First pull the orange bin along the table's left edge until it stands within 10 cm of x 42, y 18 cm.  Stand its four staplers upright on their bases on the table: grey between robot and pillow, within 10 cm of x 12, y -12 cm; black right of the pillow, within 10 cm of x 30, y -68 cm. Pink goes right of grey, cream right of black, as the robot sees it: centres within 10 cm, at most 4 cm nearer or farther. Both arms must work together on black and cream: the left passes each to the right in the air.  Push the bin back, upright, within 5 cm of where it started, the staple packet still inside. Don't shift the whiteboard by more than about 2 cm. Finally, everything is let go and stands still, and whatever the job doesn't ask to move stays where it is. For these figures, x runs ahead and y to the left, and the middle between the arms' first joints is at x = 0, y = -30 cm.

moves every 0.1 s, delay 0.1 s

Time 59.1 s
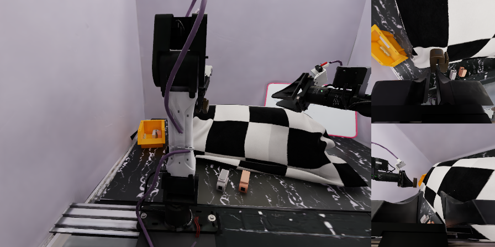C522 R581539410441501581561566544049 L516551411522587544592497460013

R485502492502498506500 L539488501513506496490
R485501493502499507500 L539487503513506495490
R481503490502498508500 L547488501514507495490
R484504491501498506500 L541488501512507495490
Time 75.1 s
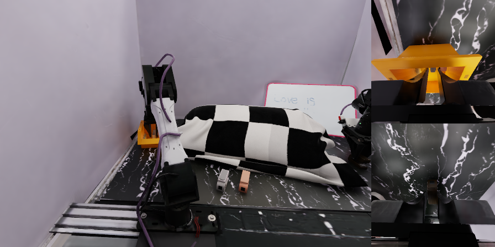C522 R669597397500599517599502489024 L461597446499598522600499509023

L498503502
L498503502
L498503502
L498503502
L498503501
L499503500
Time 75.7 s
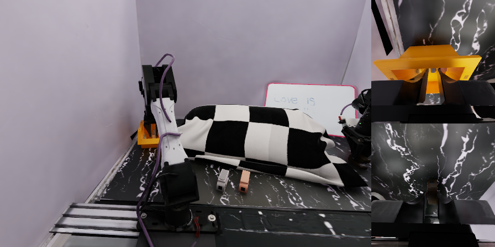C522 R669597397500599517599502489024 L461597447498597523600499510023

L500503499
L500503498
L501503498
L501503497
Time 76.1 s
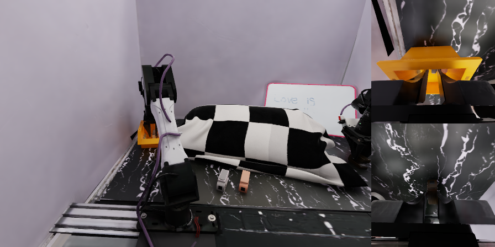C522 R669597397500599517599502489024 L461597447498597523599499510023

L501502498
L501502498
hold
hold
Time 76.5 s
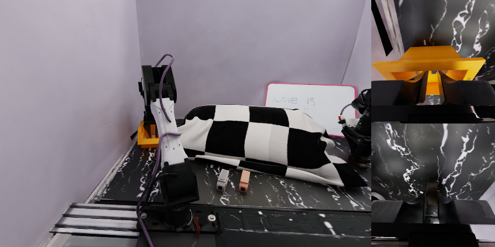C522 R669597397500599517599502489024 L461598447498597523599499510023

hold
R499500499500500501514 L500499500499500500494
R499500499500500501514 L500499500499500500494
R499500499500500501514 L500499500499500500495
L500497500
L500495501
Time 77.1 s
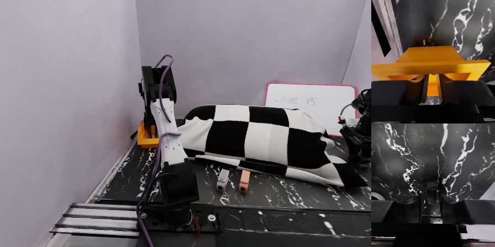C522 R669598397500599517599502489038 L461599446499598521599499510018

L500494501
L500495502
L500498500500500500482
L500499499500500500482
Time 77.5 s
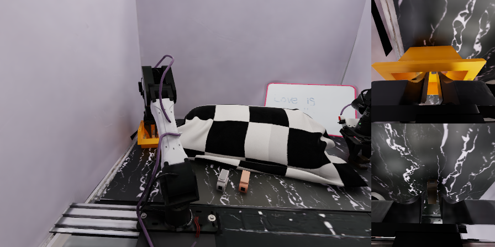C522 R669598397500599517599502489038 L461597447499598522599499511013

L500500500500500500488
L501500500500500500488
L500500500500500500488
R500487500505500499500 L500488497502500501490
R500474500510500497500 L499475493504500501490
R501460501515500496500 L499456492508500503490
R501451501519500495500 L499436492512500504490
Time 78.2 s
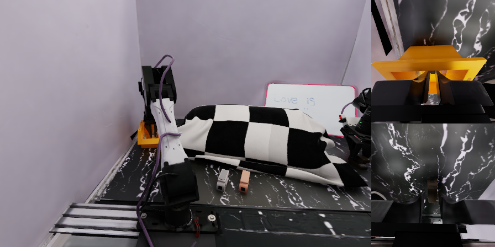C522 R669593397501597522599501489038 L461597445499598521599499511013

R499449501520500496512 L502417495518502505490
R498468499513500498512 L501429499517502505490
R496470499511499500509 L506431496517503504490
R485469500509498507500 L523442492516509501490
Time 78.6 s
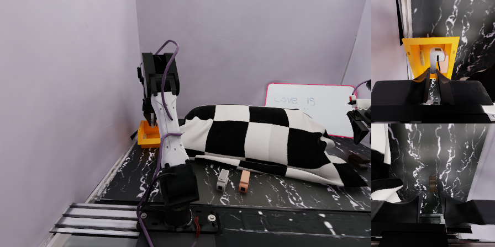C522 R668579399505591540599499490050 L461576444494594535599502511013

R474460501510497514500 L541446486517514498490
R465450505512496520500 L556442484519519496490
R460444509513496523500 L566435488524523496490
R469459507510497518500 L551447499521519497490
